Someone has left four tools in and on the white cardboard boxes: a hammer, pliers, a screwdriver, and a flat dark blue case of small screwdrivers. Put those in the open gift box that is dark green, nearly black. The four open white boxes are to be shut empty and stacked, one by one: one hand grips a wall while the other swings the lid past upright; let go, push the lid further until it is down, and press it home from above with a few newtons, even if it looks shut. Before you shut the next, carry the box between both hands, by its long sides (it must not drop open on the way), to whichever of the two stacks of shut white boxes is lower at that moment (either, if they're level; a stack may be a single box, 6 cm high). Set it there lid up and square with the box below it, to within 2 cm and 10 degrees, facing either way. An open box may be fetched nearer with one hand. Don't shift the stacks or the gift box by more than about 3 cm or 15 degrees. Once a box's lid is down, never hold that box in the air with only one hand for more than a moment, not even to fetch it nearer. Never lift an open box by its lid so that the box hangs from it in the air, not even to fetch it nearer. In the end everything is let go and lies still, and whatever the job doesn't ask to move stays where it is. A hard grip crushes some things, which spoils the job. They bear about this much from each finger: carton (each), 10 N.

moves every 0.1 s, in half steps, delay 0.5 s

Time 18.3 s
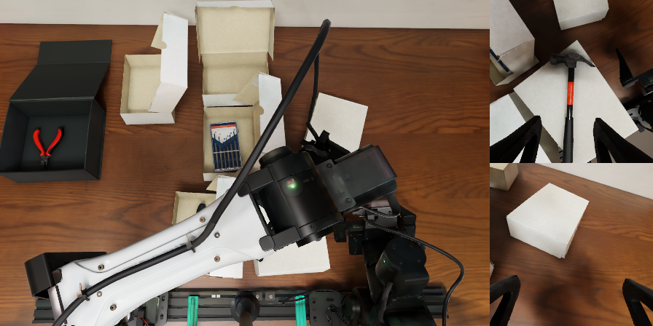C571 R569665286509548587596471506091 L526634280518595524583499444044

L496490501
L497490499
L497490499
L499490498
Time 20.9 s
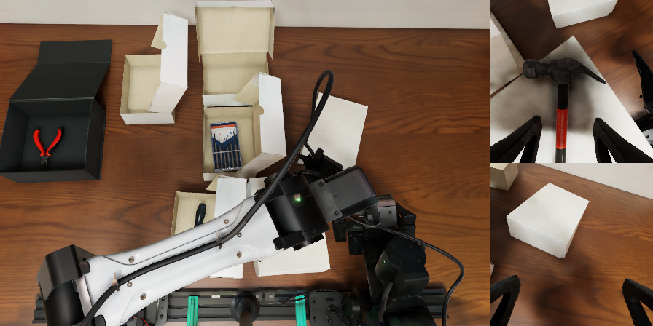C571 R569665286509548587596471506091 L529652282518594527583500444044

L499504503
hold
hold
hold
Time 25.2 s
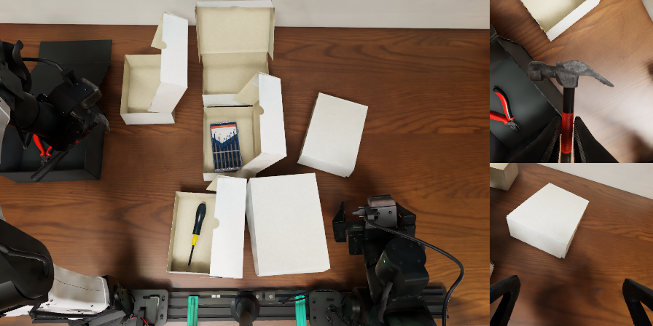C571 R569665286509548587596471506091 L416659322519596518579496439010

L490510528513510494492
L500518524513506494492
L503528522513502494492
L508554509508502490492
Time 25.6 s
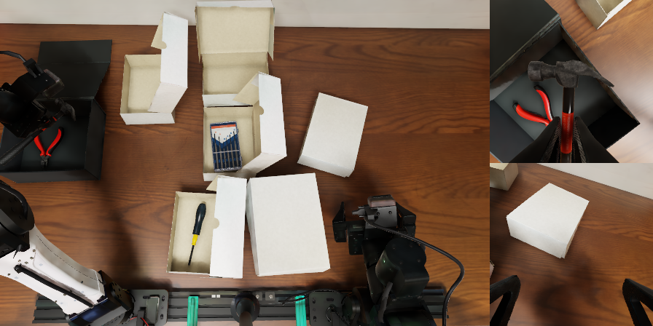C571 R569665286509548587596471506091 L398665329520596519577496436010

L512568504504500488492
L512574504504500488492
L512578504502500489492
L511568502502500489492
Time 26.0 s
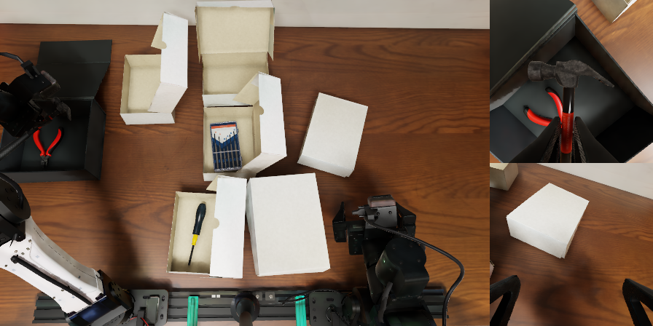C571 R569665286509548587596471506091 L394670333519596521574500432010

L511558502502500489492
L512536504505500489492
L511524505505500489492
L510510508505500489524
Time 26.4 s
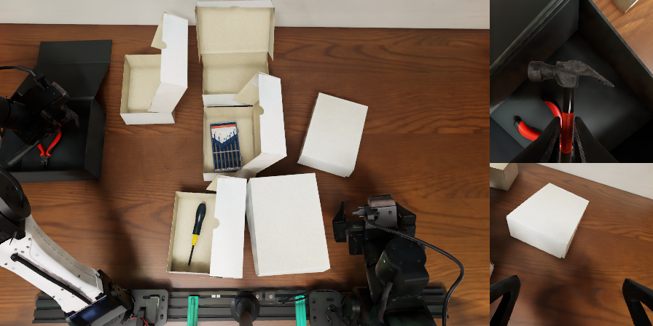C571 R569665286509548587596471506091 L394681332519596522573501432010

L508504509505500489524
L508502509506500491517
L508502509506500491500
L507502507505500489500
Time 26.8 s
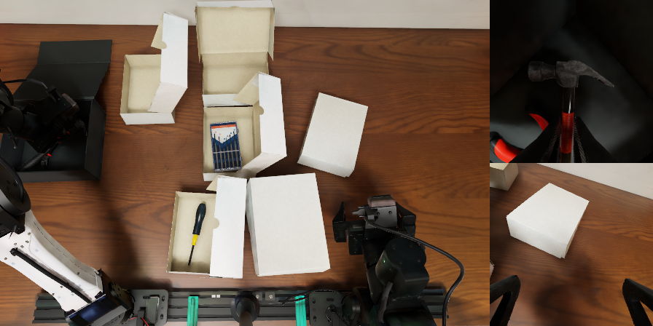C571 R569665286509548587596471506091 L395691332520596521573499432010

L511502505503500491500
L508502504503500491500
L504504502501500494500
hold
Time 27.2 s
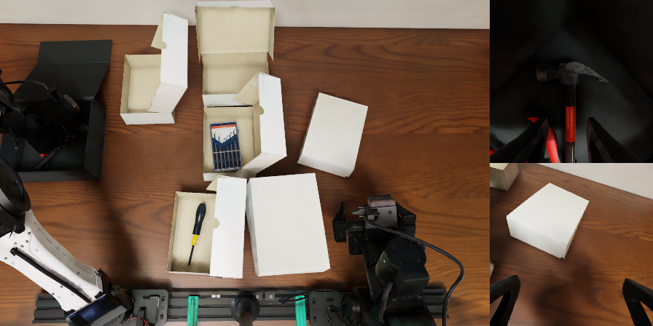C571 R569665286509548587596471506091 L395691332520596521573500432032

hold
hold
L498496501
L498496501
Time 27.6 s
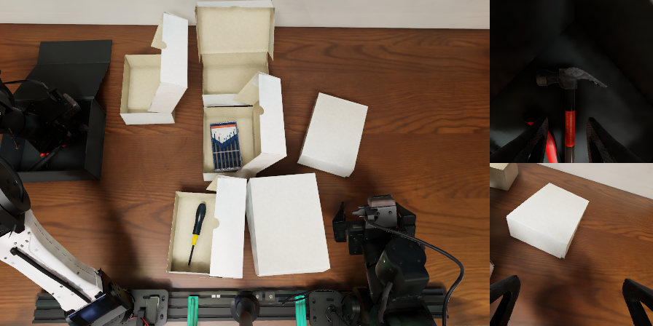C571 R569665286509548587596471506091 L396691333524594523573498432032

hold
L497498502
L497498502
L497498502
L498496504
L497498502
L498498504
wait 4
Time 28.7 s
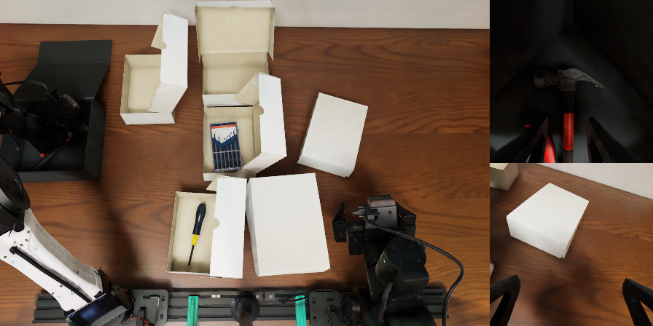C571 R569665286509548587596471506091 L396691333524594523573498432032

hold
L500480500
L500458500
L502420499501498502508
L506388498505496504508
L532380486506490506500
L553376474508484509500
L591408448502474506500
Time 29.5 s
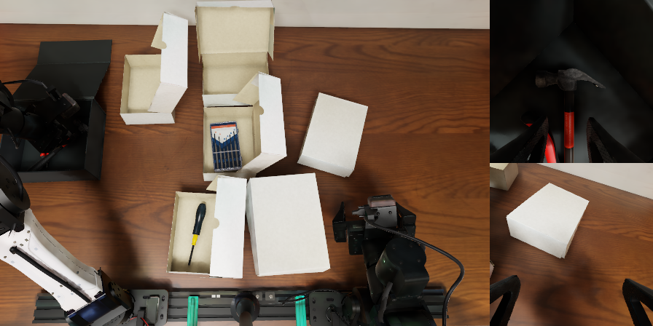C571 R569665286509548587596471506091 L396690332525594522573496432032

L629450420491468501500
L642482404484462498500
L638490404484458498500
L632488403486454500500
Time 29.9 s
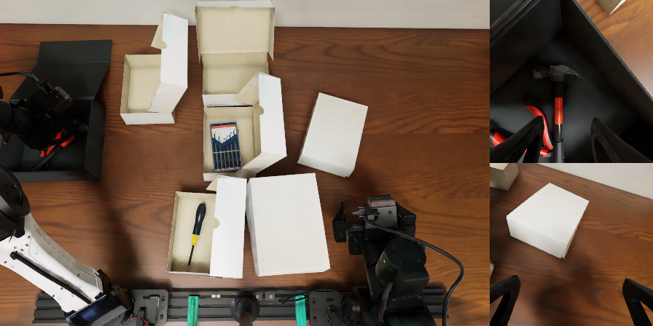C571 R569665286509548587596471506091 L399676330524595521576495435040

L630490403486452500500
L630494403487450502500
L629498401486448500500
L626504398484446501500
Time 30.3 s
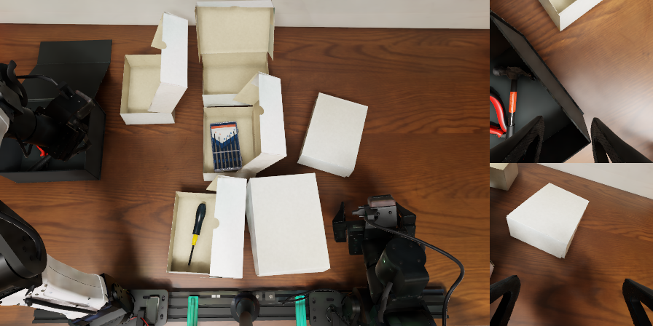C571 R569665286509548587596471506091 L418670318522596518582492443040

L622506395483444500500
L613512399484442501500
L603516406484442501500
L576532427487446502500
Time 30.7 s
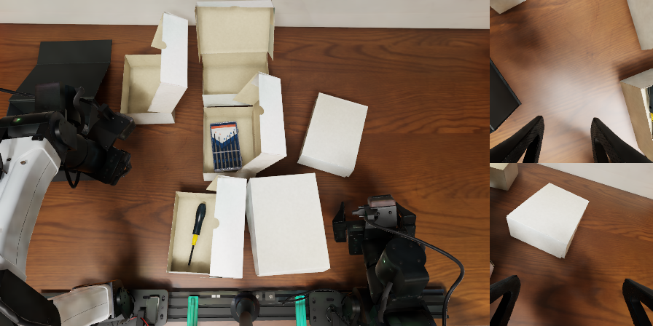C571 R569665286509548587596471506091 L442668303519597514590488457040

L552544445489452502500
L523548470495464503500
L505548482496476505500
L492538488497484507500
